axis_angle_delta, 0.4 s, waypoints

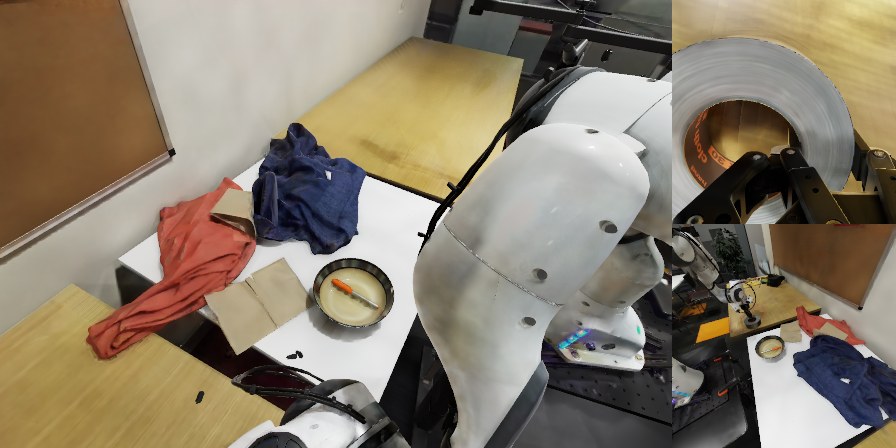R 448 466 33, 1 0 -100, -10 100 0, 37. Camera 408 506 719, 15 -71 -69, -96 -28 8

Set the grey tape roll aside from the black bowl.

position: 0.2 0.9 -0.2; rotation: -0.17 0.08 -0.98 0.8; gripper: 0.0
